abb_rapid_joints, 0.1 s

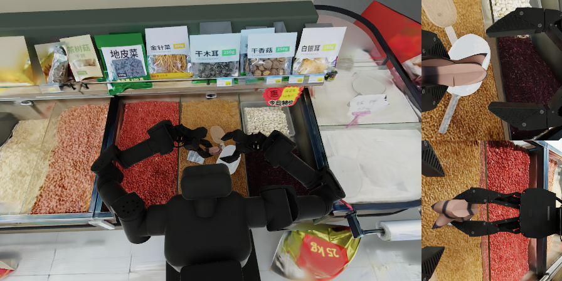R joints -13 -58 11 -141 -30 53 50, 385 -93 229, 21 71 -67, 98 -16 14, 98. L joints -68 40 -69 -118 26 52 -53, 400 -40 191, 1 -59 -81, -97 19 -15, 32. Camera -195 -9 1281, 52 -3 -85, -8 -100 -1
T_ROB_R: MoveAbsJ [-13.1,-58.3,11.2,-141.2,-30.5,52.9,50.3], vmax, fine, tool0;
T_ROB_R: g_MoveTo 97.8;
T_ROB_L: MoveAbsJ [-68.1,40.2,-69.0,-117.6,25.7,51.5,-53.1], vmax, fine, tool0;
T_ROB_L: g_MoveTo 32.5;

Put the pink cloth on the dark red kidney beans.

T_ROB_R: MoveAbsJ [-15.6,-56.5,15.6,-140.3,-28.5,53.4,49.3], vmax, fine, tool0;
T_ROB_R: g_MoveTo 87.1;
T_ROB_L: g_MoveTo 0.0;
